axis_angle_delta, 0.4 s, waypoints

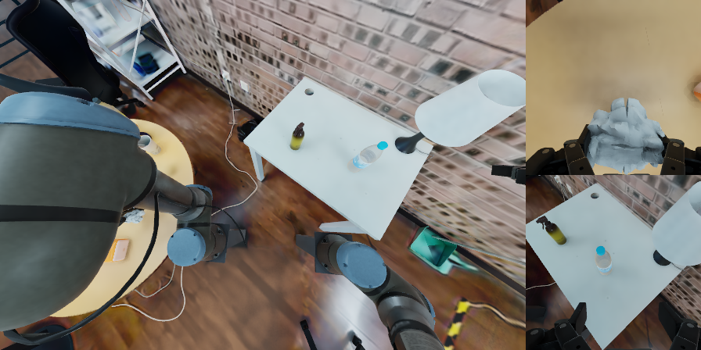R 245 -499 432, 48 12 -87, 25 -97 0, 87. L 90 629 54, 0 0 -100, -77 64 0, 70. Camera 81 4 761, 32 7 -95, 8 -100 -5

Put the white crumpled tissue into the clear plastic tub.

right position: 0.0 0.0 0.0; rotation: -0.23 -0.67 0.71 0.1
left position: 1.2 8.5 7.1; rotation: 0.00 0.00 1.00 9.0; gripper: 6.1
